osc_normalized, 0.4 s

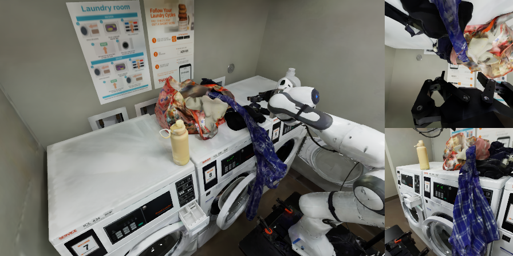R 568 -108 278, 92 -10 -39, 9 100 -4, 88. Camera 13 742 752, 65 -48 -60, -59 -81 0

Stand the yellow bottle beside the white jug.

[-0.019, 0.365, -0.038, 0.003, -0.009, 0.091, -1.00]
